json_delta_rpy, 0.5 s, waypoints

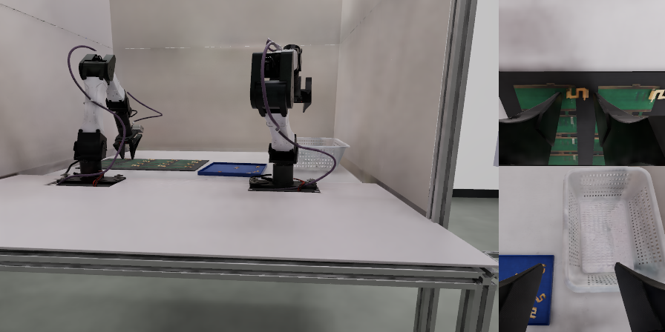R 233 -332 236, 90 -7 -43, -8 -100 0, 94. L 408 387 23, 39 -1 -92, -1 -100 0, 44. Camera -890 -273 226, 98 8 -18, 8 -100 0

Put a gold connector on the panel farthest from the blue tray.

{"right": {"position": {"x": 0.0, "y": 0.4, "z": 0.0}, "rotation": {"roll": 0.2, "pitch": -0.4, "yaw": 0.2}, "grip": 0.99}, "left": {"position": {"x": -5.5, "y": -23.3, "z": 35.0}, "rotation": {"roll": 0.1, "pitch": -0.8, "yaw": -4.8}, "grip": 0.41}}
